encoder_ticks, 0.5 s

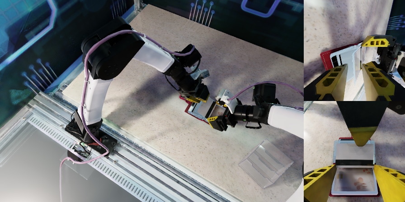R joints 22 114 61 -14 -43 -57, 327 -45 21, 0 74 -67, 100 -1 -1, 84. L joints -26 114 64 -10 42 -36, 337 19 37, 3 -75 -66, -4 -66 75, 34. Camera -83 -10 705, 41 25 -87, 52 -85 0
2302,3347,2744,1894,1556,1394,84,1756,3350,2773,1937,2526,1634,34

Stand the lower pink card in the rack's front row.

2236,3315,2706,1869,1500,1330,82,1763,3362,2748,1917,2494,1640,34
